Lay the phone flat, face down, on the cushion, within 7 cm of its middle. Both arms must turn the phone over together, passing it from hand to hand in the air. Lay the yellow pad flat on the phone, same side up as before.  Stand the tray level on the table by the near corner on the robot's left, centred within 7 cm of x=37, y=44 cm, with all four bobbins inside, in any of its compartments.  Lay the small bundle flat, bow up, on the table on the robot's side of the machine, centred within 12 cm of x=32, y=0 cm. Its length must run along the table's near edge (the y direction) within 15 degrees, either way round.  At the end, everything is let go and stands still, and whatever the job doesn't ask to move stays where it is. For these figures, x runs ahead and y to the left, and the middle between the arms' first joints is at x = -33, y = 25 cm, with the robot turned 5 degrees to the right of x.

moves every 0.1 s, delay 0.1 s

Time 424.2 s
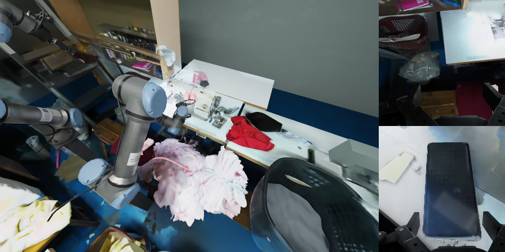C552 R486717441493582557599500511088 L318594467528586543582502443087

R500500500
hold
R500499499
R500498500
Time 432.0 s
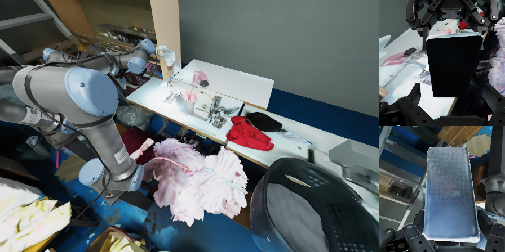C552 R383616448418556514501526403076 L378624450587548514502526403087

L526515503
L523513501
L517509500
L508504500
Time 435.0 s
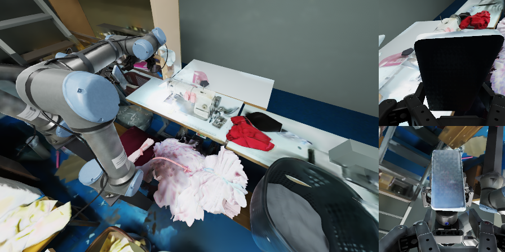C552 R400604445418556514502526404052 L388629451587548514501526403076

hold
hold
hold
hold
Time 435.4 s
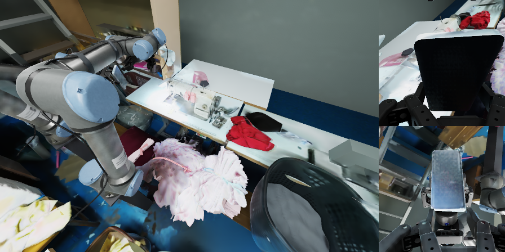C552 R400604445418556514502526404049 L388630451587548514501526403076

L501503502499500501490
L503513504495499503490
L507529508488497505490
L511546510482495508490
L514562510477493512490
L516577507473491516490
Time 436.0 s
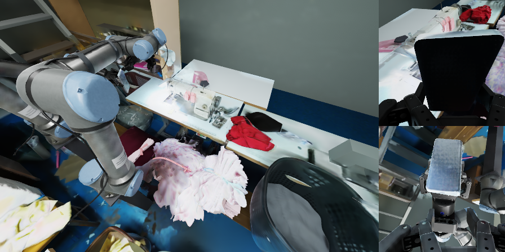C552 R400604445418556513502526404049 L391641454582556509504510401076

L516592503470490520490
L514605496469489523490
L510616487470488527490
L505624476472488530490
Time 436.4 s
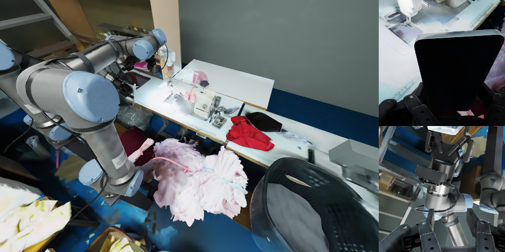C552 R400604445418556513502526404049 L396675455564577494519477405076

L498628467474488533490
L489629458477488535490
L479626452481489537490
L470620447486491537490
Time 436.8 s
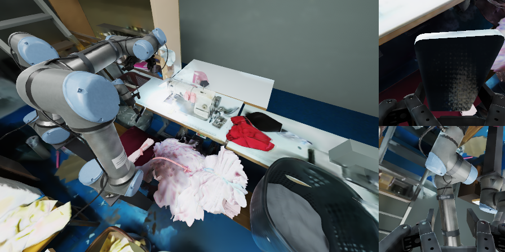C552 R400604445418556513502526404049 L395722443530592475547463420076

L463611446490493536490
L458600447493494534490
L456586452496496531490
L456572457498497527490
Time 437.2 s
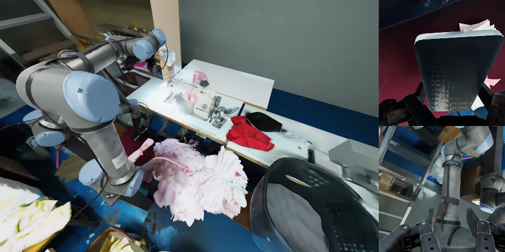C552 R400604445418556513502526404049 L381761424491593464568480429076

L460556464500499522490
L468541473500499517490
L480524484500500510490
L491510493500500504490
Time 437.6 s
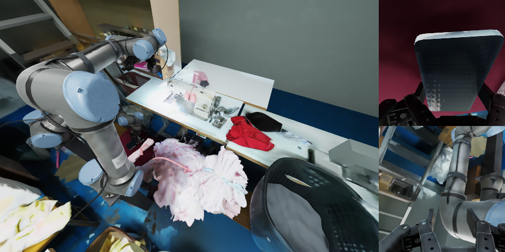C552 R400604445418556513502526404049 L367782411466587464572499431076

L497502497
hold
hold
hold
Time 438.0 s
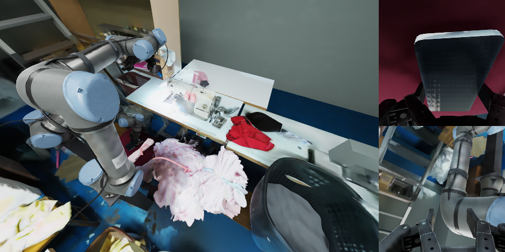C552 R400604445418556513502526404049 L367782411466587464572500430076

L499501499
L499502500
L499503500
L500503500
L500503500
L500503500
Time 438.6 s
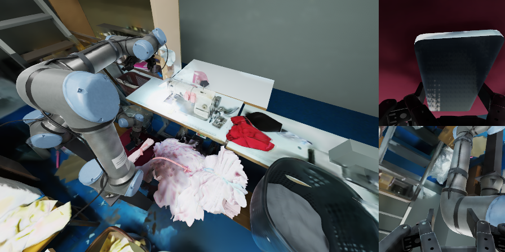C552 R400604445418556513502526404049 L367783411465587464572500430076

L500503500
L500503500
L500503500
L500504500
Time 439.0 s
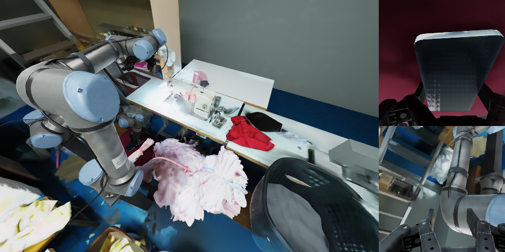C552 R400604445418556513502526404049 L367784411465587464572500430076

L500500500
L500500500
L500498500
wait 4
L500499500500500500514
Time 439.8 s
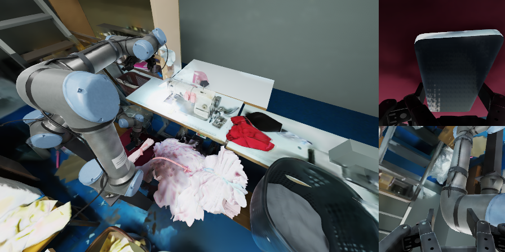C552 R400604445418556513502526404049 L367784411465587464572500430076

L500500500500500500512
L500500500500500500512
L500500500500500500508
L500493500
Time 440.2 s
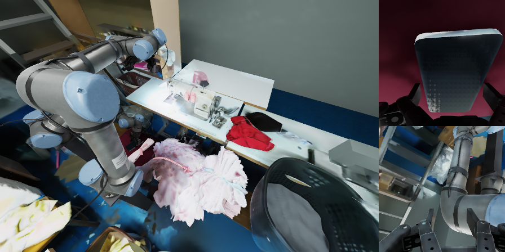C552 R400604445418556513502526404049 L367784411465587464572500430087

L500486500
L496469503501500499500
L493458506502499499500
L484450514503498498500
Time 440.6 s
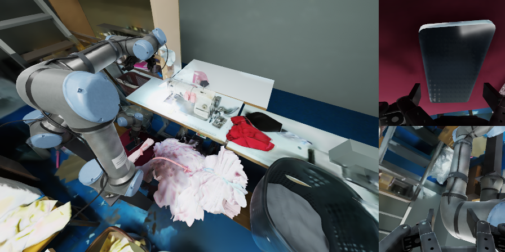C552 R400604445418556513502526404049 L365775411466587465572500431087

L479451520504497497500
L473452525506496495500
L472452527507496495500
L471453527507496495500
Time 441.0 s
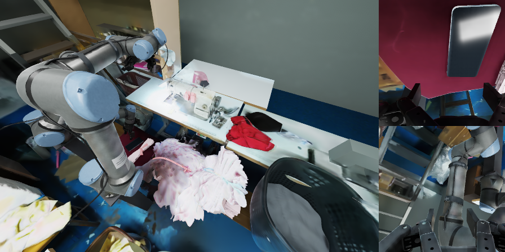C552 R400604445418556513502526404049 L358759418471590468575500433087

L471453527506496496500
L471453527506496495500
L471452527506496495500
L471452526507497495500
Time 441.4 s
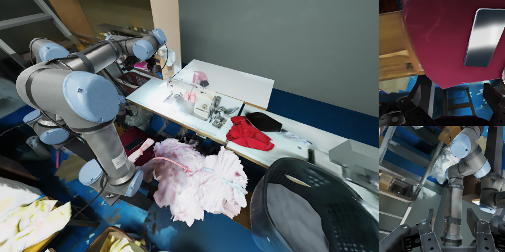C552 R400604445418556513502526404049 L347742428478594474578501437087

L471453526507496496500
L470453526507496496500
L470453527506496496500
L471453526506497495500
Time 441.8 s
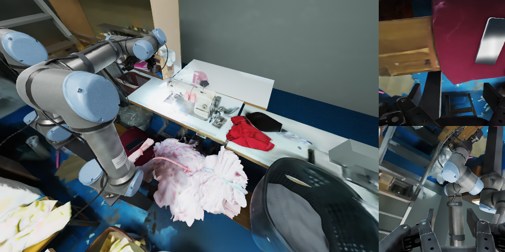C552 R400604445418556513502526404049 L337724437485597482581502441087

L471453526506496495500
L471453526506496495500
L470453526506496496500
L471453526506496496500
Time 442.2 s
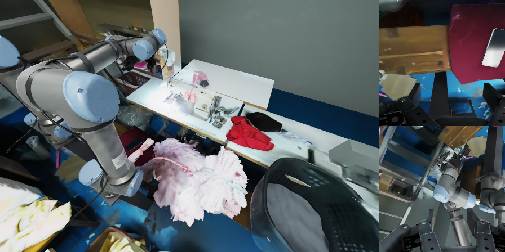C552 R400604445418556513502526404049 L326707447491599489584501446087

L471452526507496495500
L472454526507496495500
L473457525506497496500
L480468519504498497500
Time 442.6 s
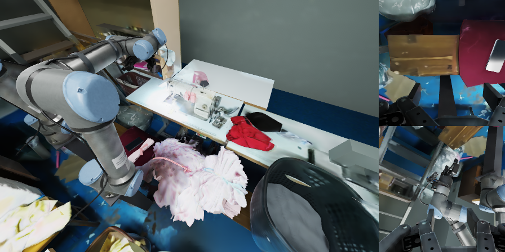C552 R400604445418556513502526404049 L315688457498600497587500450087

L486477513503498498500
L494490506
L498495503
hold
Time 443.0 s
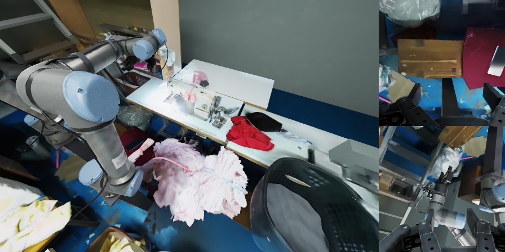C552 R400604445418556513502526404049 L311682461500600500588500452087

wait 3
R502506501501500499500
R507524506504497494500
R516550513508494488500
R526576519512490481500
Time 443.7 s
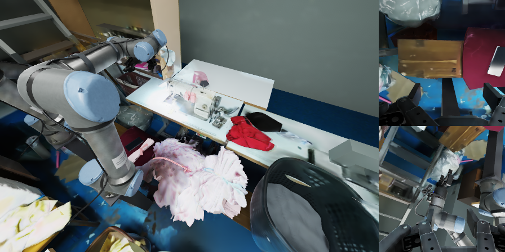C552 R402609446420559514505529405049 L311682461500600500588500452087

R534595522514486477500
R543610523515483472500
R550617523516480469500
R557619521515479467500
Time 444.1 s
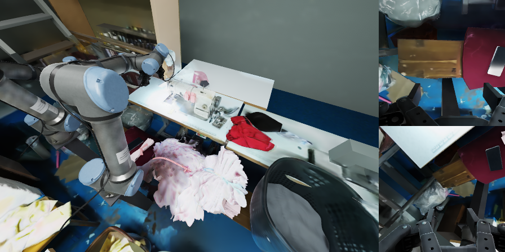C552 R418649455443581514537540416049 L311682461500600500588500452087

R561616517514477466500
R562609512511478466500
R561598507509478467500
R558584503506480469500
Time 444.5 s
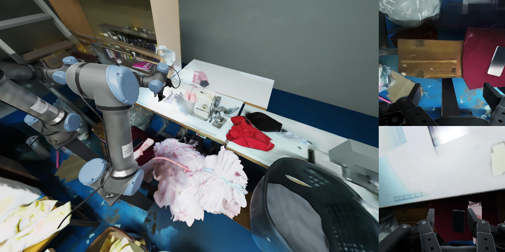C552 R441689460478596516573527438049 L311682461500600500588500452087

R552569499504482472500
R543554496502485477500
R532538495501489482500
R519522496500493489500
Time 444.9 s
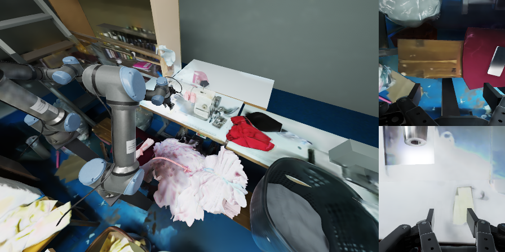C552 R457709460503598518588506453049 L311682461500600500588500452087

R507510498500497495500
R500503499
hold
hold
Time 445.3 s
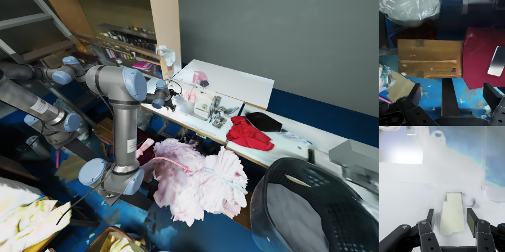C552 R461713459509598519590500457049 L311682461500600500588500452087

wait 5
R500501500
R500502500
R500502500
R500504500
R500504500
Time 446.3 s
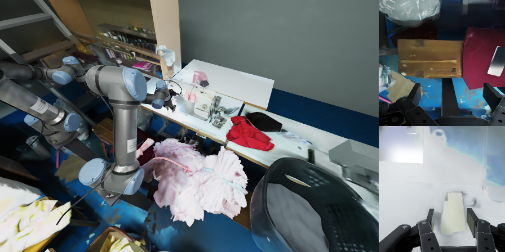C552 R460714459509598519590500457049 L311682461500600500588500452087

R500504500
R500503500
R500504500
R500504500
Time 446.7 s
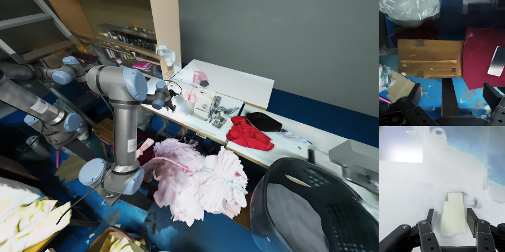C552 R460715459509598519590500457049 L311682461500600500588500452087

R500503500
R500503500
R500503500
R500504499
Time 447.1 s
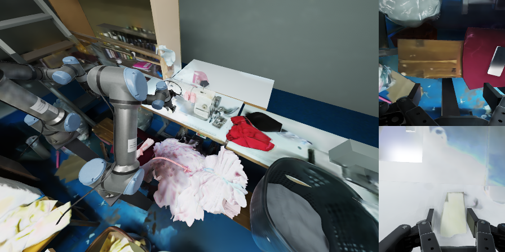C552 R460715459509598519590500457049 L311682461500600500588500452087

R500500500
hold
R500499500
R500498501
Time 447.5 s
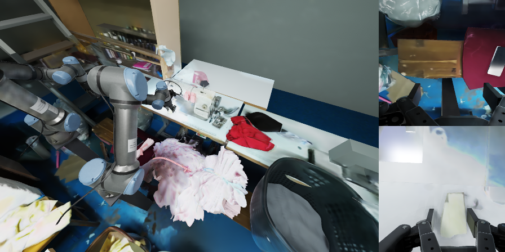C552 R460715459509598519590500457049 L311682461500600500588500452087

R500497501
R500498501
R500498501
hold
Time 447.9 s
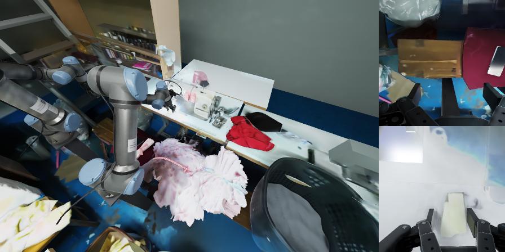C552 R460715459509598518590500457049 L311682461500600500588500452087

hold
R501498501501500500460
R501498501501500500460
R500499500501500500460
R500501498500500500464
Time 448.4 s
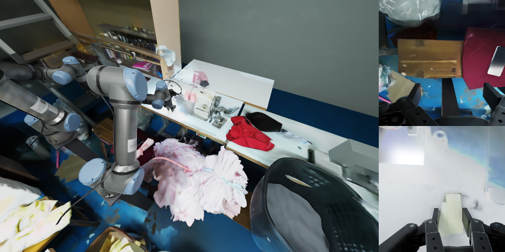C552 R460714460509598519590500457036 L311682461500600500588500452087

R501500499500500500464
R501500500500500500464
hold
hold
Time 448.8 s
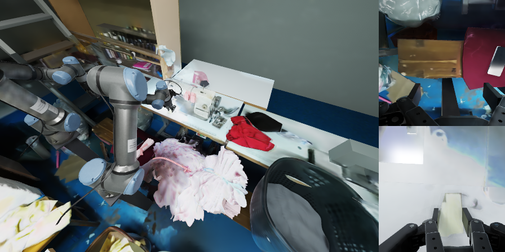C552 R460714460509598519590500457036 L311682461500600500588500452087

R500496499
R499492499
R493481488500504500490
R488474477500508500490
R480468464500513500490
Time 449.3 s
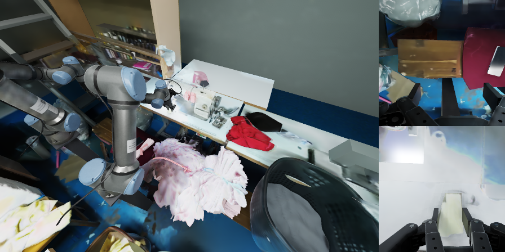C552 R459710457509598519589500455036 L311682461500600500588500452087

R477468458500515500490
R474467454500516500490
R475467455500516500490
R479473464500512500490
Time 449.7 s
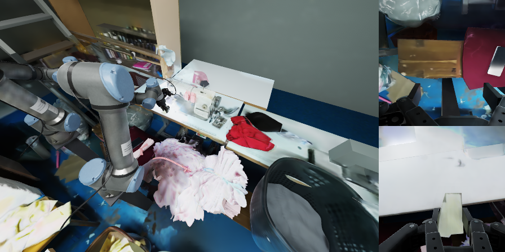C552 R450697440513598517578500437036 L311682461500600500588500452087

R484480472500510500490
R492490486500504500490
R497496494
hold
